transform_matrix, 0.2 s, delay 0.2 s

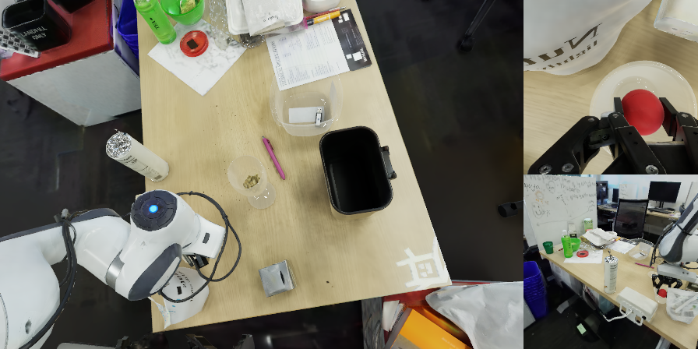R 439 13 43, -9 14 -99, 87 49 -1, 41. Camera 386 -284 825, 29 17 -94, 3 -99 -17
matrix: -0.478 0.874 -0.089 0.439 0.862 0.486 0.143 0.013 0.168 -0.009 -0.986 0.043; gripper: 0.041

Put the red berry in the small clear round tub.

matrix: -0.476 0.874 -0.096 0.438 0.862 0.486 0.147 0.014 0.175 -0.012 -0.984 0.044; gripper: 0.000
